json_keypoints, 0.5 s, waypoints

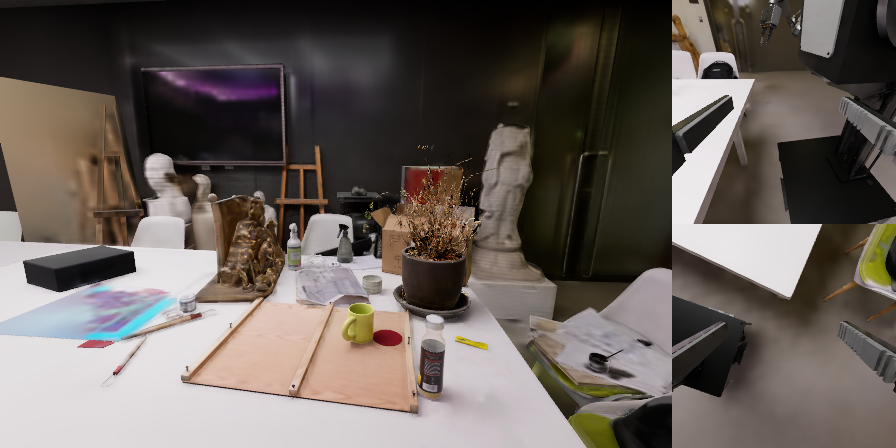R 292 -475 207, 31 11 -94, 34 -94 0, 92. L 301 276 192, -17 -98 -13, -99 17 0, 92. Base. Head 0 12. Camera 122 -2 550, 98 1 -21, 1 -100 0
{"right": {"points": [254.3, -488.8, 320.2, 272.5, -422.4, 207.1, 310.6, -527.7, 206.9]}, "left": {"points": [320.9, 393.0, 207.8, 245.4, 285.3, 192.5, 355.7, 266.2, 192.4]}, "base": [0.0, 0.0, 0.000], "head": [0.000, 0.202]}

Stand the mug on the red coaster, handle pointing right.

{"right": {"points": [254.7, -487.9, 373.8, 272.8, -421.6, 260.6, 311.3, -526.8, 260.7]}, "left": {"points": [321.0, 393.3, 261.5, 245.6, 285.5, 246.0, 356.0, 266.5, 246.1]}}
